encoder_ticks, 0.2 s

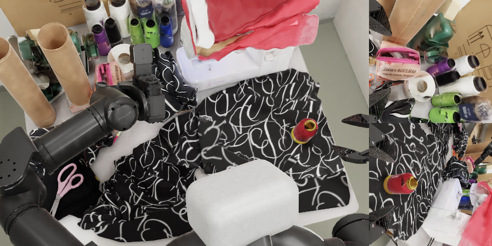R joints 24 -33 -35 -104 -15 10 79, 351 -371 120, 50 73 -47, 82 -57 0, 78. L joints -73 42 -82 -102 116 25 88, 566 209 159, 62 37 -70, 16 -92 -34, 92. Camera -12 96 1305, 35 -5 -93, -13 -99 0
2318,1676,1653,861,1872,2166,2946,78,1220,2528,1112,884,3372,2329,3054,92

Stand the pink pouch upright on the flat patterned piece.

2319,1679,1644,854,1874,2172,2951,78,1206,2531,1093,882,3379,2316,3047,92
